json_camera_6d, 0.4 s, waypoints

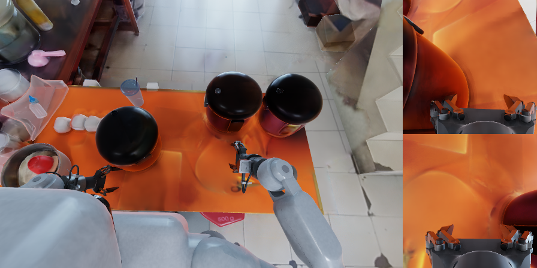R 132 93 818, -28 -7 96, 5 -100 -6, 88. L -384 209 844, 49 9 87, -21 98 2, 88. Camera 931, 2 -38 -92
{"right": {"position": [0.132, 0.093, 0.818], "rotation": [-0.959, -0.031, -0.282, 0.050, -0.997, -0.059], "gripper": 0.088}, "left": {"position": [-0.384, 0.209, 0.844], "rotation": [0.849, 0.190, -0.493, -0.208, 0.978, 0.018], "gripper": 0.088}}

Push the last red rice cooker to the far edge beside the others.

{"right": {"position": [0.132, 0.093, 0.818], "rotation": [-0.959, -0.032, -0.282, 0.050, -0.997, -0.059], "gripper": 0.089}, "left": {"position": [-0.372, 0.191, 0.844], "rotation": [0.854, 0.156, -0.497, -0.157, 0.987, 0.040], "gripper": 0.089}}
